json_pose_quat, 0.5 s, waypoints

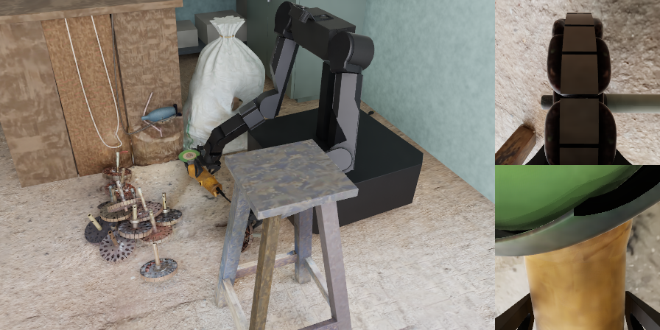R 528 -244 64, 31 -16 -94, -94 -16 -29, 66. L 523 234 118, 44 5 -90, -90 -4 -44, 29. Base. Camera 1051 1411 1298, -34 -75 -56, -91 41 0
{"right": {"position": [0.528, -0.244, 0.064], "rotation": [0.045, -0.742, 0.646, -0.172], "gripper": 0.066}, "left": {"position": [0.523, 0.234, 0.118], "rotation": [0.176, -0.707, 0.669, -0.145], "gripper": 0.029}, "base": [0.000, 0.000, 0.000]}

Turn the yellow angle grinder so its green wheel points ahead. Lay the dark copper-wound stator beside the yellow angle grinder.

{"right": {"position": [0.551, -0.254, 0.084], "rotation": [0.051, -0.740, 0.640, -0.202], "gripper": 0.025}, "left": {"position": [0.551, 0.226, 0.148], "rotation": [0.191, -0.703, 0.661, -0.181], "gripper": 0.000}}
